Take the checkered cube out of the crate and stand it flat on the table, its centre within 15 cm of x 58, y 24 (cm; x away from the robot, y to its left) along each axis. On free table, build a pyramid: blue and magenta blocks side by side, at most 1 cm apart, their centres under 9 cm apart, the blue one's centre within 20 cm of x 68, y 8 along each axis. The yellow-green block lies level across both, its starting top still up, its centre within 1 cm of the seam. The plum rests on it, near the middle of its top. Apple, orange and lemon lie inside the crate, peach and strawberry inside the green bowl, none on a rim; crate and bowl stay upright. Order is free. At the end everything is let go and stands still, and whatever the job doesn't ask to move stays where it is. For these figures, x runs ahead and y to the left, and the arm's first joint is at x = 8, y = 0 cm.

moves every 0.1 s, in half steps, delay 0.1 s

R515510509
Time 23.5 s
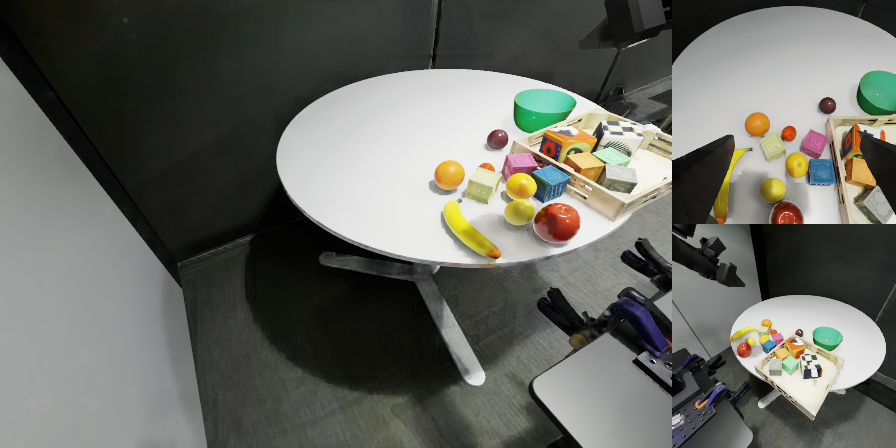C545 R592545377469564571592500540085

R530518517499500498500
R564542535498494486500
R585556547496488477500
R599568554491480467500
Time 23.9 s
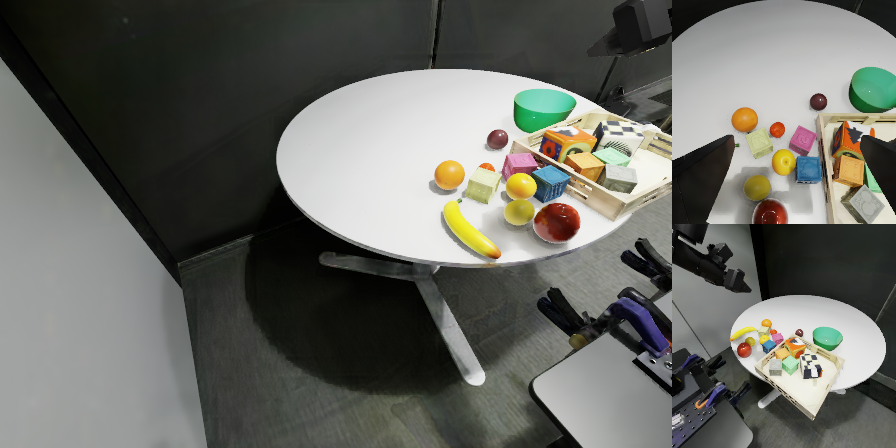C545 R604553383471567568590494544085

R597566553488474459500
R597568555483470457500
R597566555482466460500
R599568554481462467500
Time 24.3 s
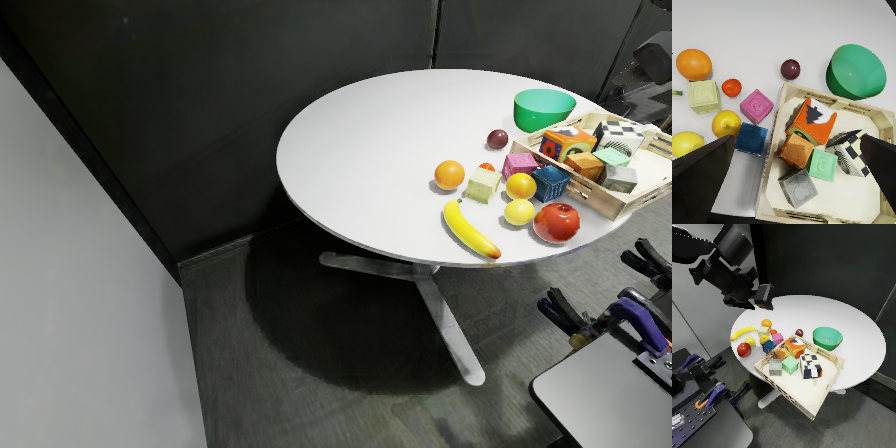C545 R621565392477579557577479560085

R601568553480462472500
R602570555482460480500
R600570556482458484500
R601574557485460491500
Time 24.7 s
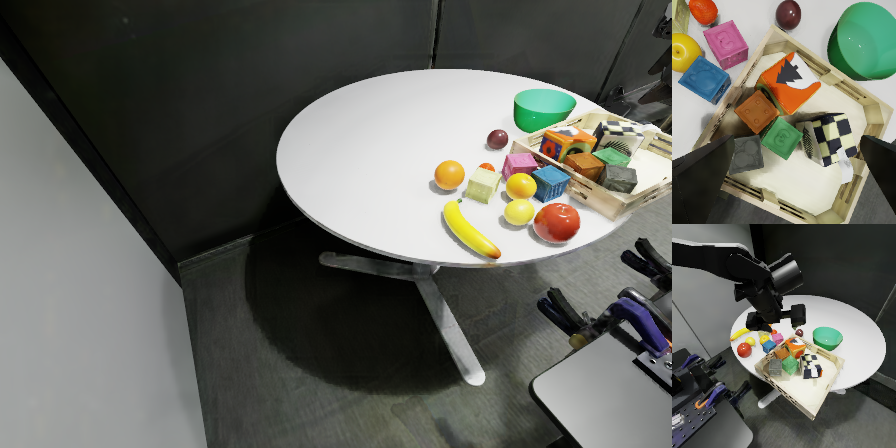C545 R644581404477590537550479584085

R601576557489462494500
R586576553493474499500
R573572548496484502500
R543552536498492501500
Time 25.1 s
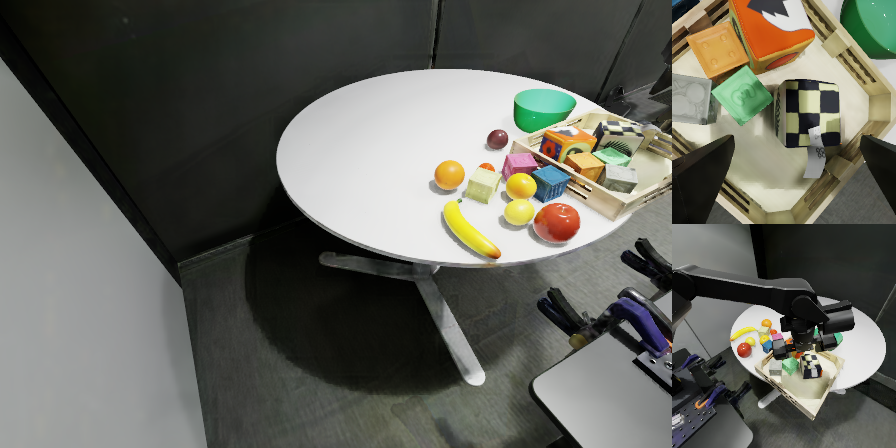C545 R662597415472592526532483593085

R522538523
R507518510
R502504504
hold
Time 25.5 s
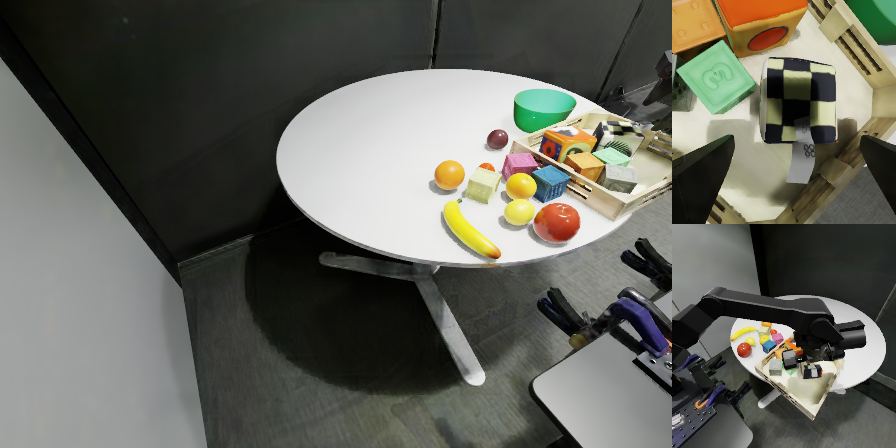C545 R664603417471592525530484594085

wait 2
R496514506
R491528513
R482552519503500501500
R479568523
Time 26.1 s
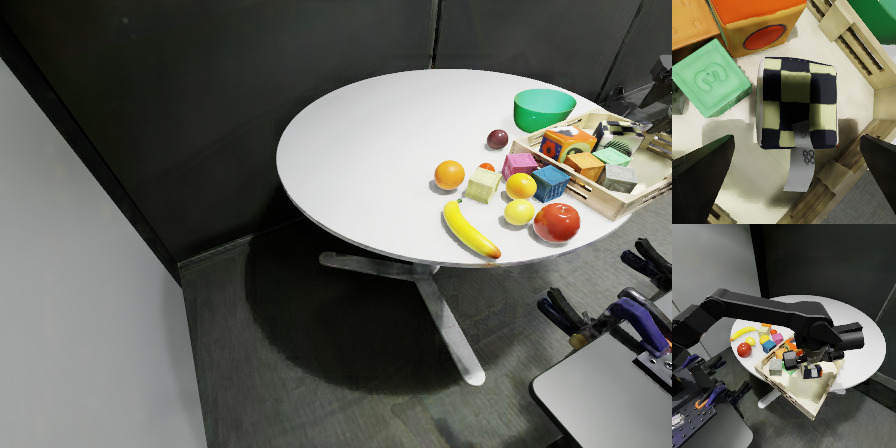C545 R663607419471592526530483594085

R480566520
R481556517
R488542512
R492530510
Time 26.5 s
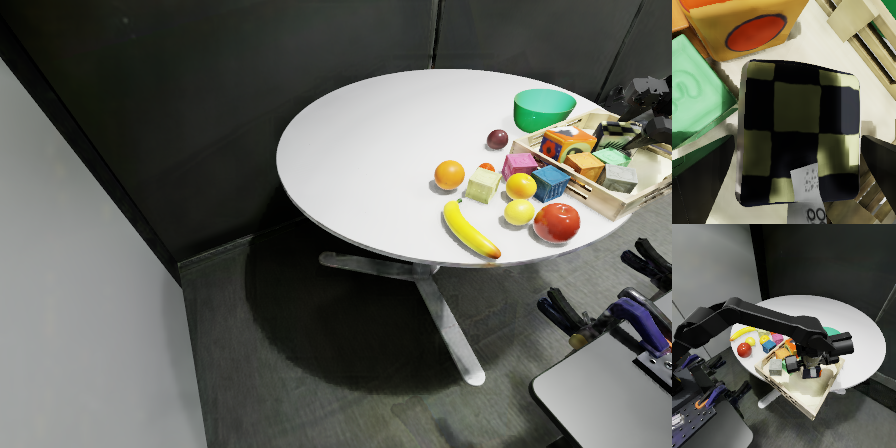C545 R659618422471592527530483594085

R495516504500500500460
R498506501500500500460
R502502499500500500460
R502500499500500500460
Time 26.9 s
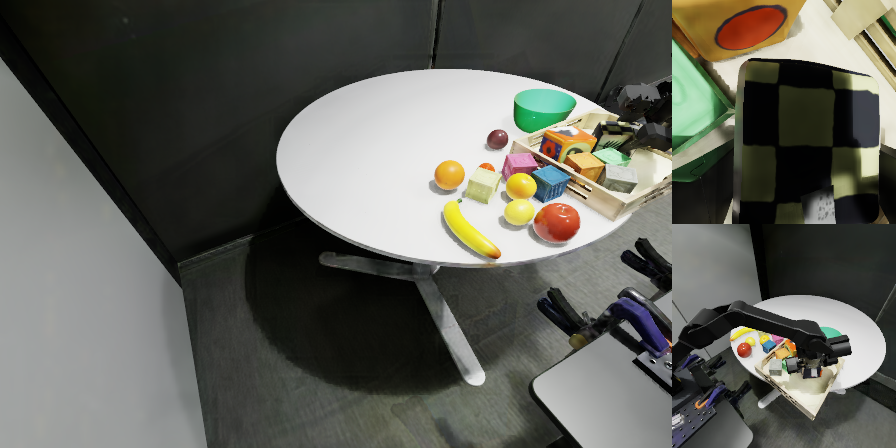C545 R658621423471592527530483594067

R500500500500500500460
R500500500500500500460
R499482498
R501462497
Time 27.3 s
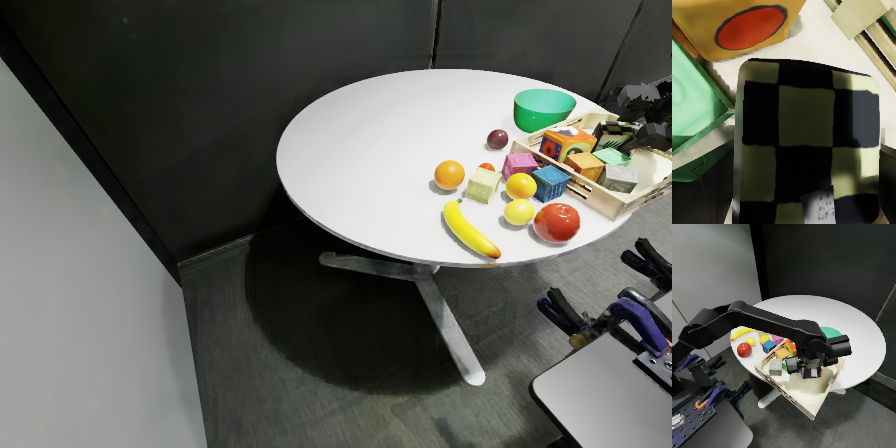C545 R658620423471592526531483594067

R495420498504500498490
R489386496505500498490
R471372489506500499490
R453372484506498499490
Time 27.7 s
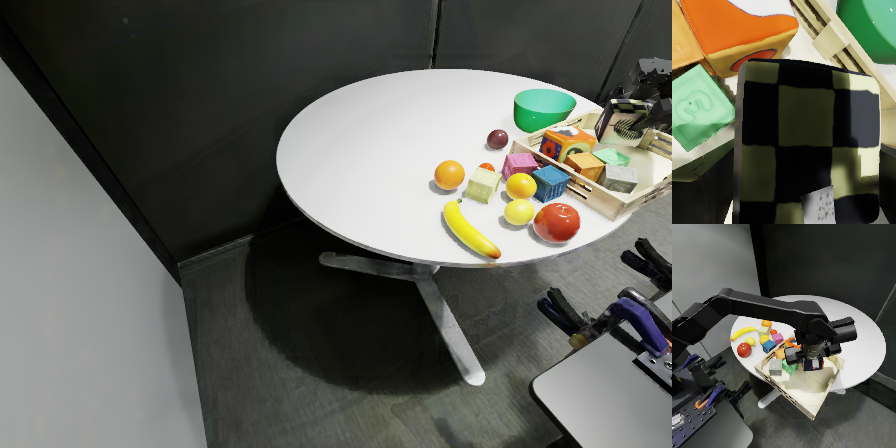C545 R656600422472591529530480593067

R425394475
R403410470499496498490
R380446464
R370472460496496500490
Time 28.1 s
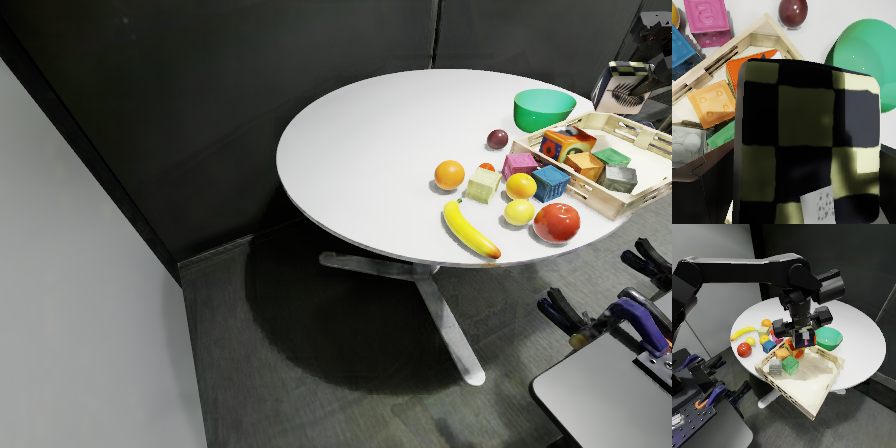C545 R641583418472591529528479594067

R368498461496496500490
R368514461
R368526461498496501490
R370532460
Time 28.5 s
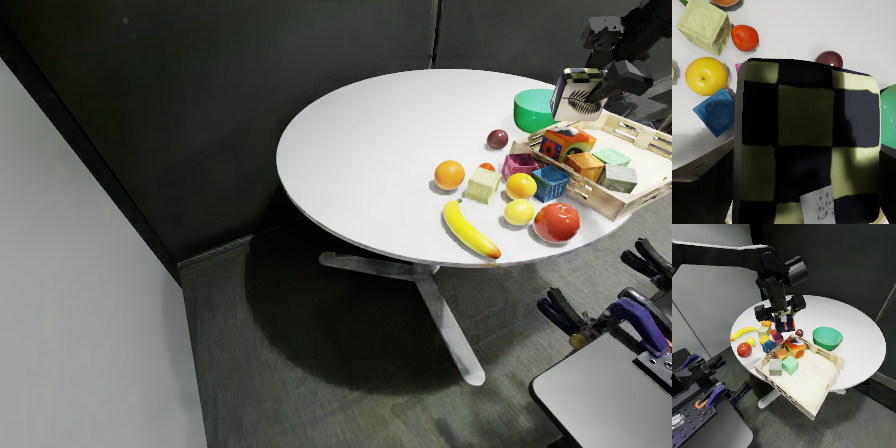C545 R611583409472592526525481595067

R371532462498496501490
R371534462498496501490
R369532463499496503490
R368532461
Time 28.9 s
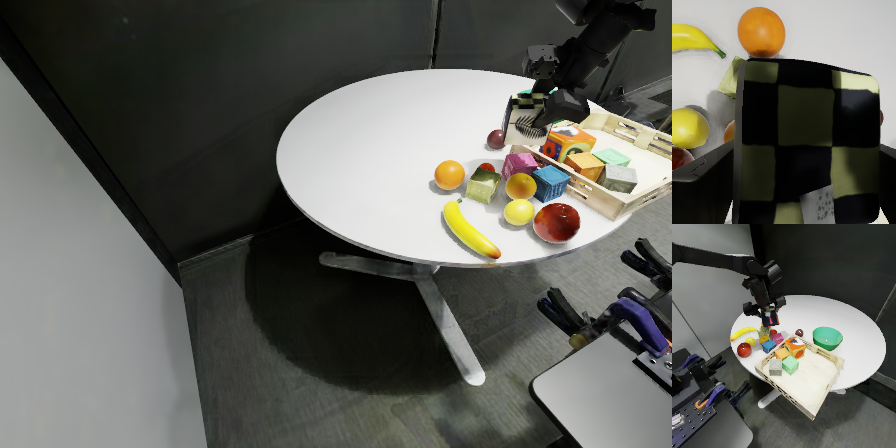C545 R588589402471593524522482596067

R369532463501498502490
R371536462499496503490
R371540462500496504490
R371540462500498504490
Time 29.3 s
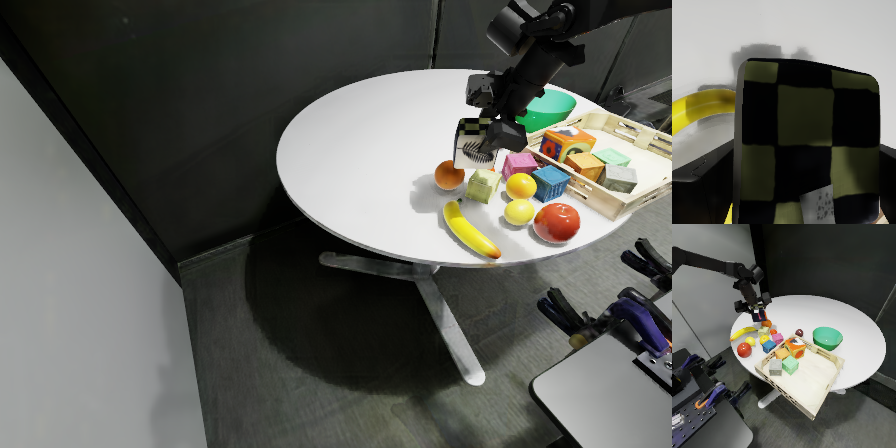C545 R558597394469592523519483597067

R372546464499498503490
R374552465
R395558471
R412560476499500503490
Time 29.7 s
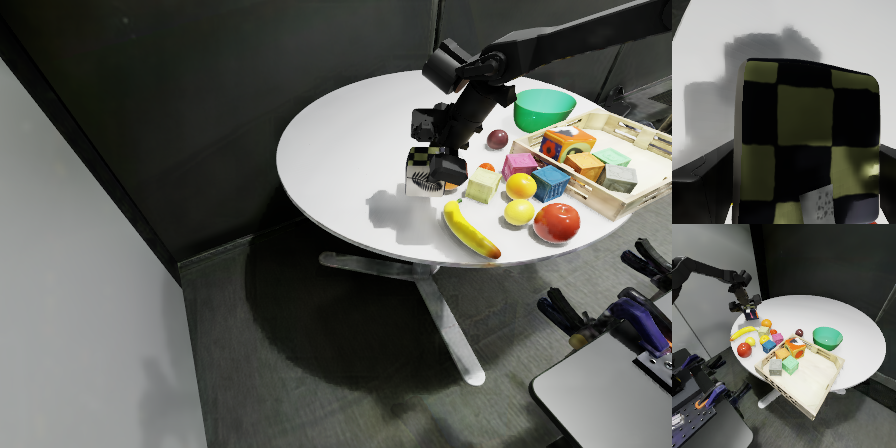C545 R534608386468592522518483597067

R445556485
R468554493
R487542500
R495536498
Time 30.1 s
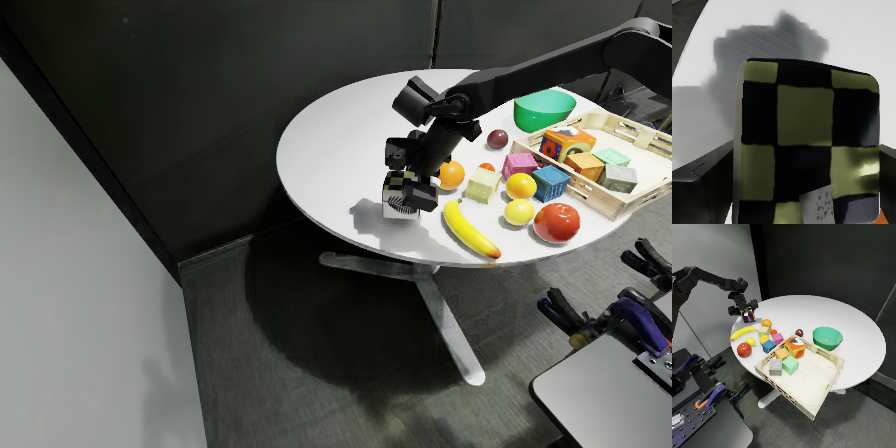C545 R526619384467592522518484597067

R499526498
R500522500
R500512500499500498520
R500504500499500498520
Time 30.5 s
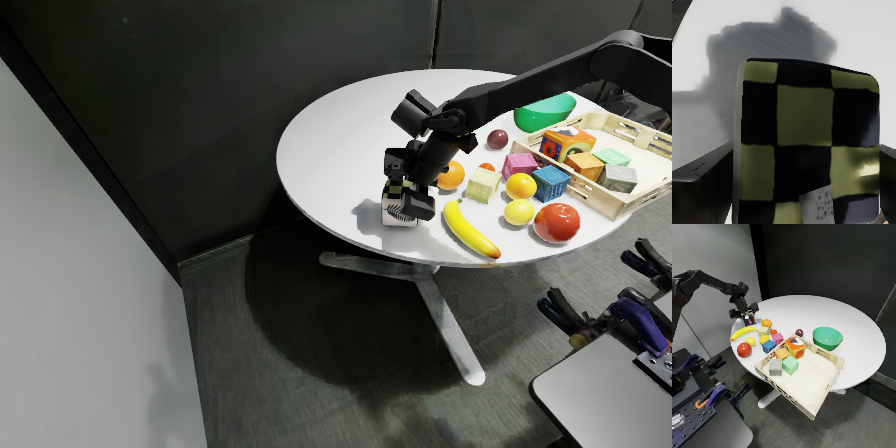C545 R526622384467592522518483597067

R500502500500500500519
hold
hold
hold
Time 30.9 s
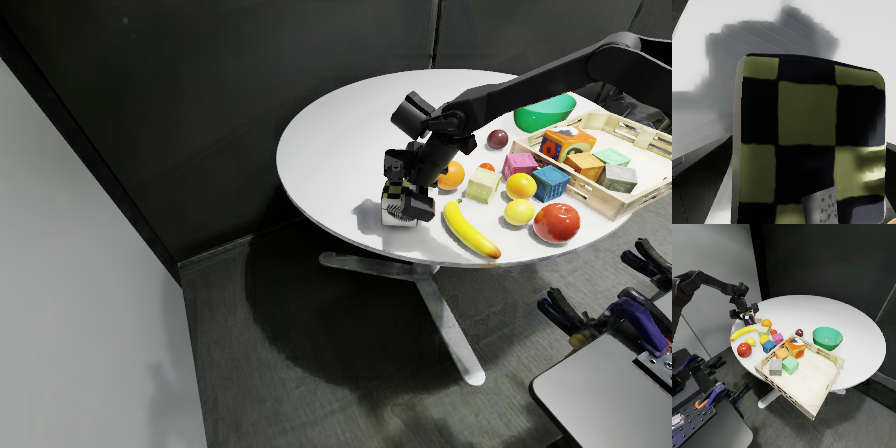C545 R526623384468592522518484597085

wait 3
R503486497
R505468496
R512430492
R520404486
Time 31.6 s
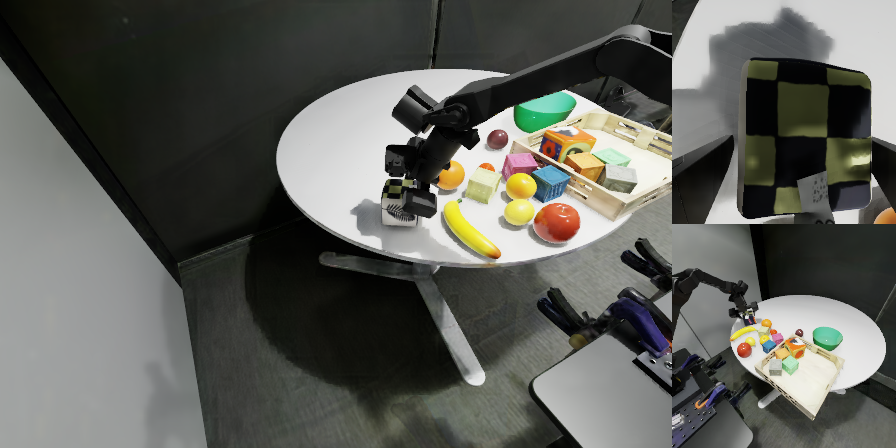C545 R527617383468592522518484597085

R550406504497512503500
R576424522494526507500
R593470541492542512500
R591500546490552518500
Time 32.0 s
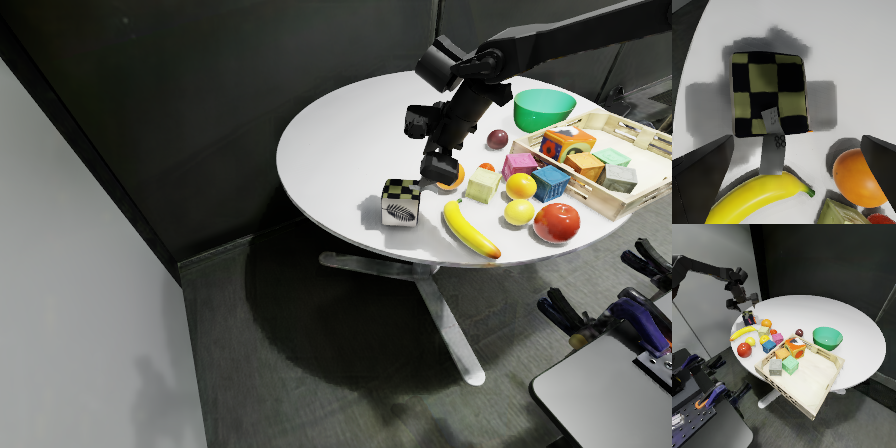C545 R538601386468592524531486594085

R589522550489556518500
R586526553490556518500
R572534551494544516500
R557538549495532513500
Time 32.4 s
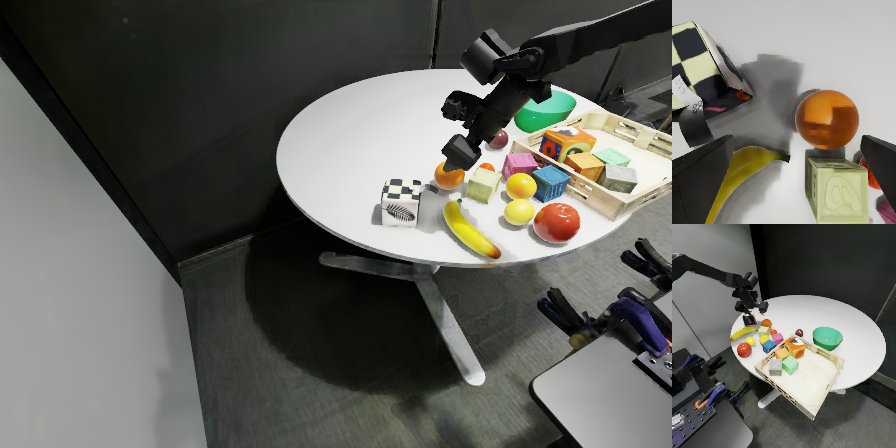C545 R557606397468589532568498573085

R531536534496516506500
R510530522499508503500
R499516507
R499504503
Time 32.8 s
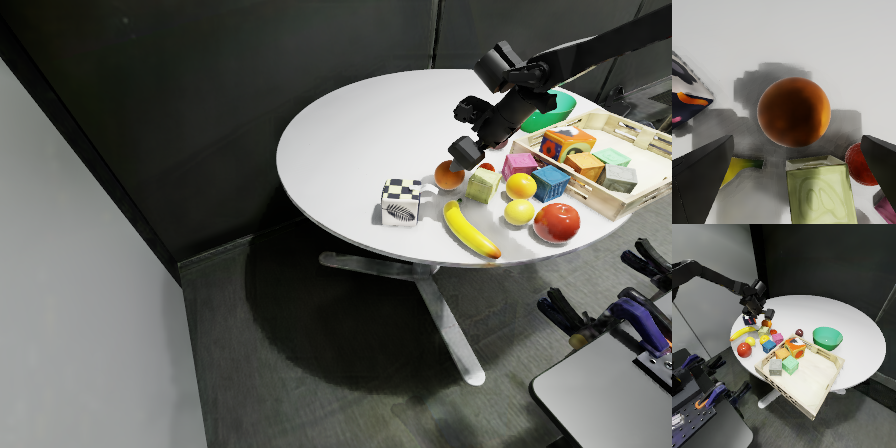C545 R561612402468588534573501568085

hold
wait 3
R495512504
R492522510
R487538519
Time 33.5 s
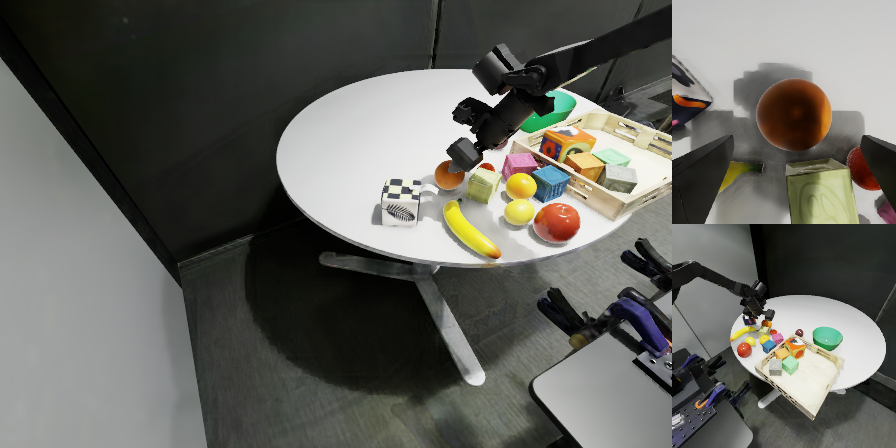C545 R560614403468589534573501568085

R482546524
R483544521
R486538517
R488526512
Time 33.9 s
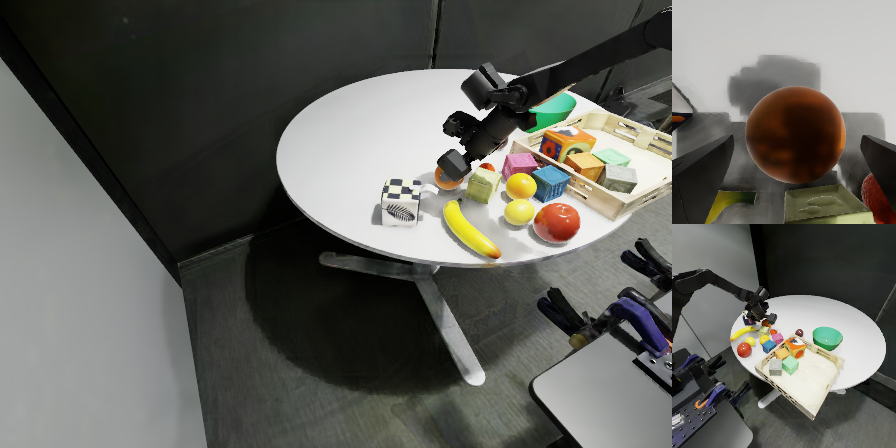C545 R557623407468589533573501568085

R492520510
R495510504500498500460
R499504503500498500460
R498498501500500500460
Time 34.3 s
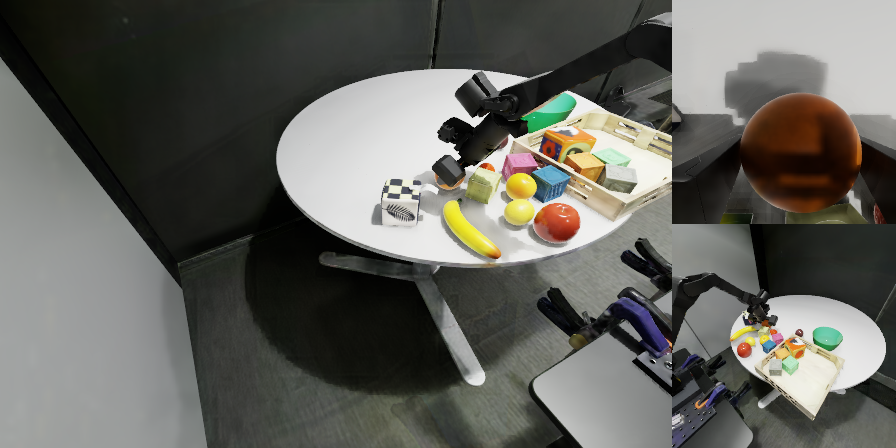C545 R556625408468589533573501568066

R498500501500500500460
R500500500500500500460
R500500500500500500460
hold
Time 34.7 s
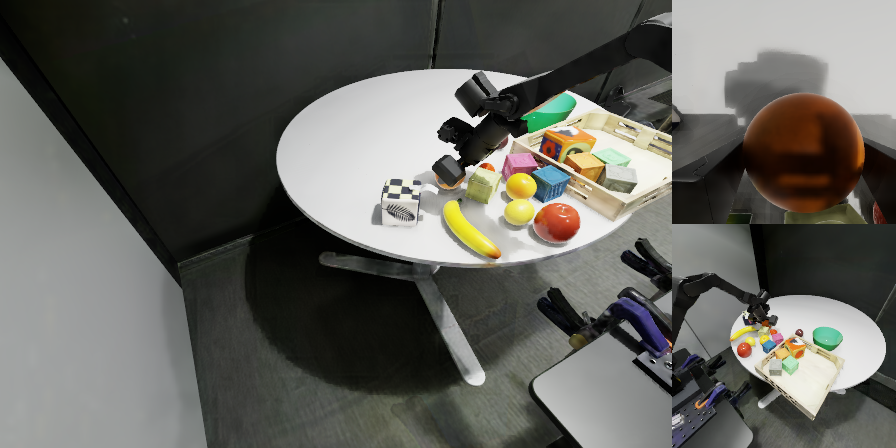C545 R556625408468589533573501569065

hold
R502480499
R500458500
R515414504
R529386506501504502490
R567386518500510500490
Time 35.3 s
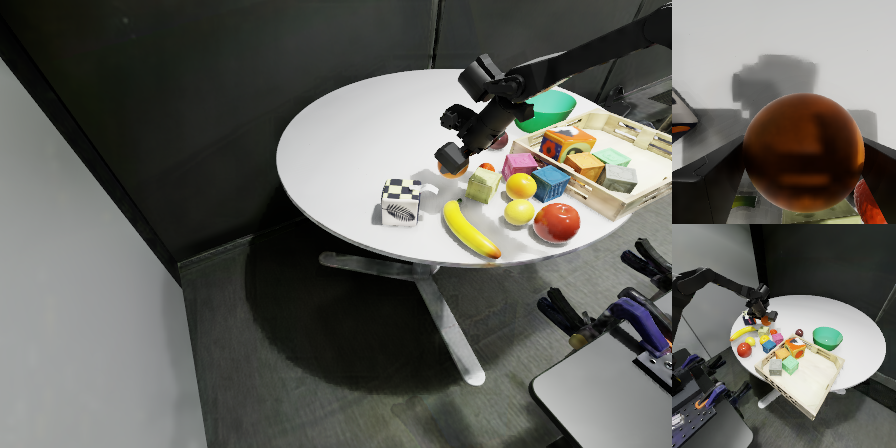C545 R559611408468589533574501568065

R594400528500514500490
R620432537500522500490
R631452541500526500490
R635474542500528500490
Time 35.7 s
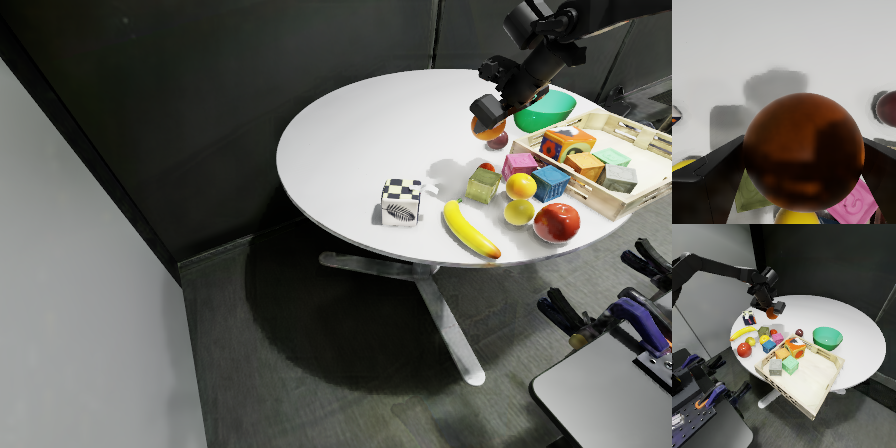C545 R577596415472589537581501559065

R638486543500530500490
R637496545500530500490
R637500545500530500490
R637506545500530500490
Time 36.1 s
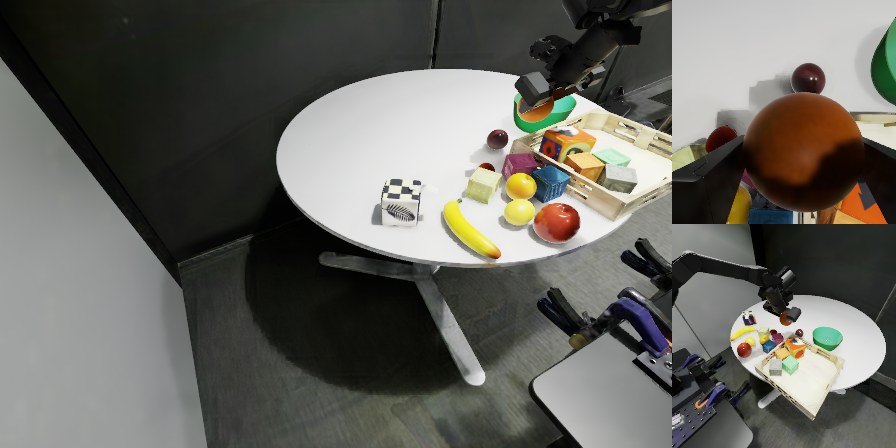C545 R605594423480589542591501541065

R639510544500528500490
R637516545500528500490
R636522543500530500490
R632536543500528500490
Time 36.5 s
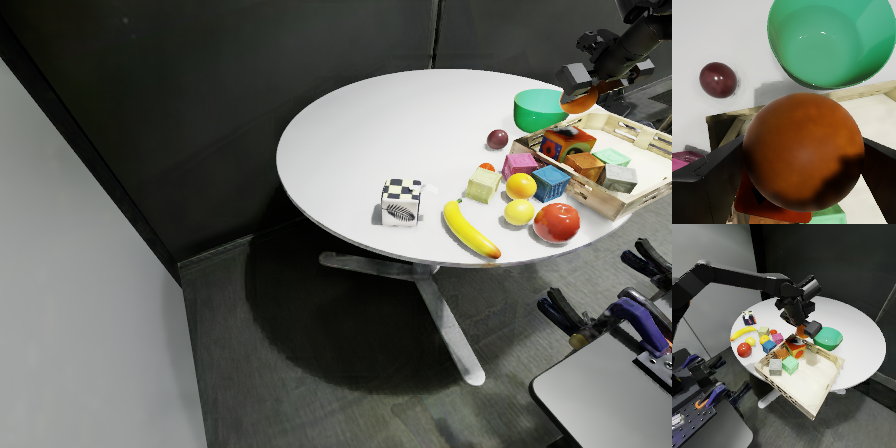C545 R636597433490589545598501519065

R629548542502524499490
R604570536500516500490
R584582530500510500490
R546576519
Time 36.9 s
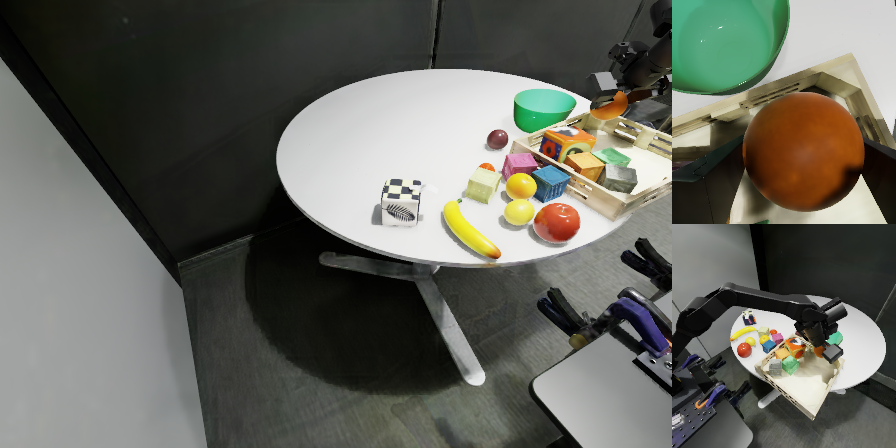C545 R656609439496589546600501507065

R522566510
R504548505
R499538503
R500526500
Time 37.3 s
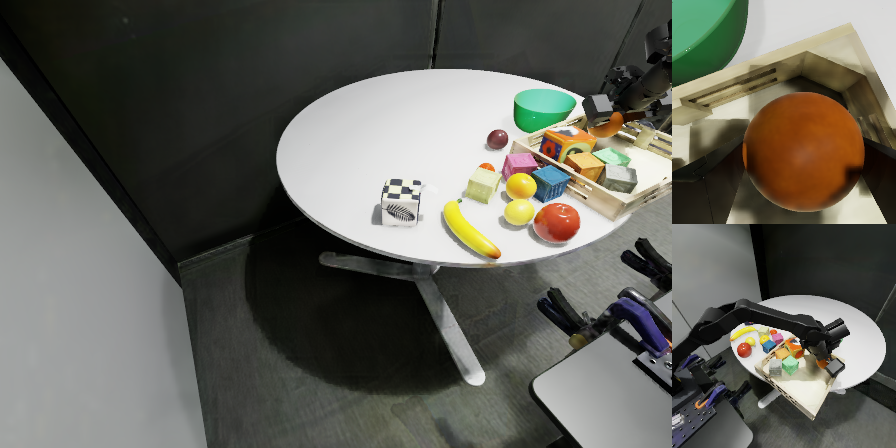C545 R661622441496589546600501506065

R501518502
R500510500500502500516
R500506500500502500516
R500498500500500500515
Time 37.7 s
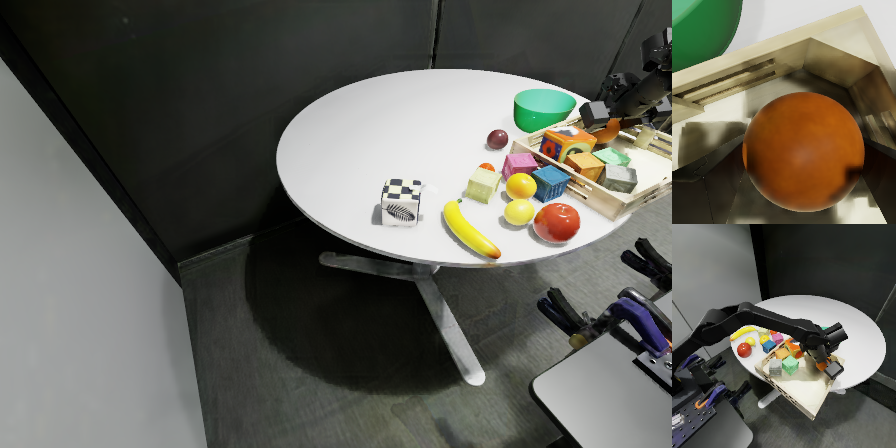C545 R661624441497589546600501506081

hold
hold
hold
hold
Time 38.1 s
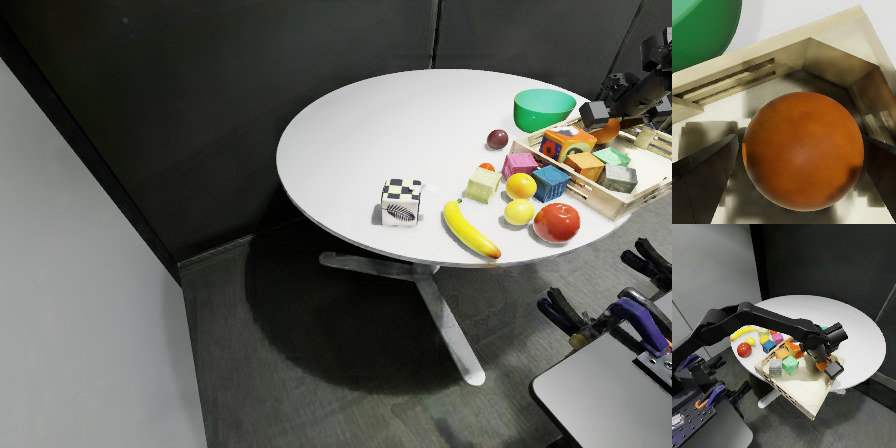C545 R661624441497589546600501506080

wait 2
R499482494
R499462489
R481426473500502500500
R464402459499502503500
R421418448492508506500
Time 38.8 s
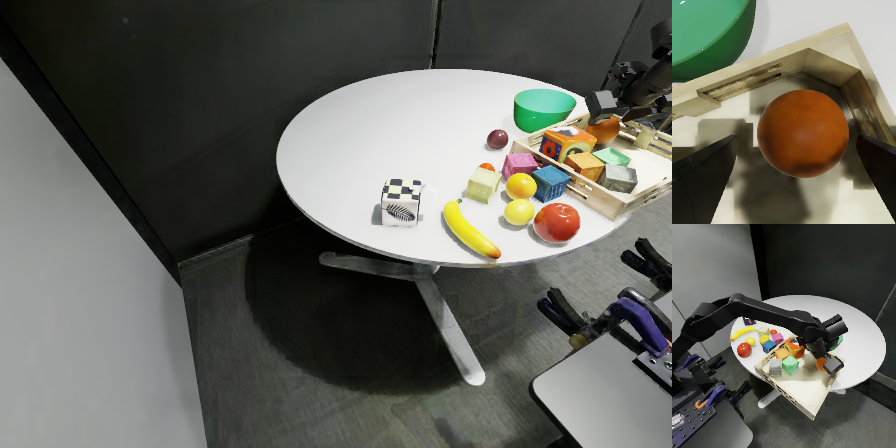C545 R657611436497589546600501505080

R389444445489516509500
R369476443483522512491
R368490446481526511491
R369500450480530509492
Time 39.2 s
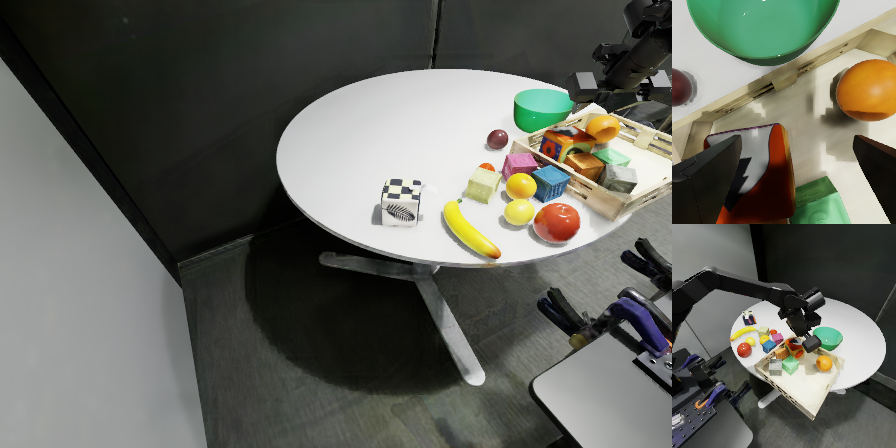C545 R636603427496592538600507494071

R366506451481530506500
R367510453484530503492
R367512453487530500500
R366520456489530496492
